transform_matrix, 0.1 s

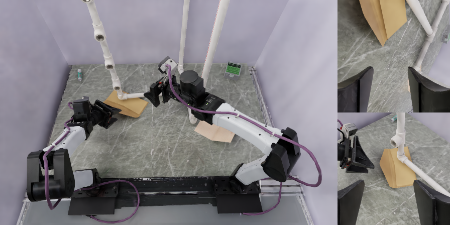R 303 51 326, 58 79 -19, 80 -60 -4, 69. L 316 234 111, 71 -35 -60, 44 -44 78, 51. Camera -183 12 944, 52 -3 -85, -2 -100 2
right matrix: 0.143 0.801 0.581 0.303 0.126 -0.597 0.792 0.051 0.982 -0.040 -0.186 0.326; gripper: 0.069
left matrix: 0.542 0.443 0.714 0.316 0.826 -0.440 -0.353 0.234 0.158 0.781 -0.605 0.111; gripper: 0.051

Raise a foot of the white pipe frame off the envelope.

right matrix: 0.053 0.751 0.659 0.334 0.023 -0.660 0.751 0.076 0.998 -0.024 -0.052 0.342; gripper: 0.070
left matrix: 0.547 0.450 0.706 0.328 0.835 -0.360 -0.417 0.241 0.067 0.817 -0.572 0.120; gripper: 0.052
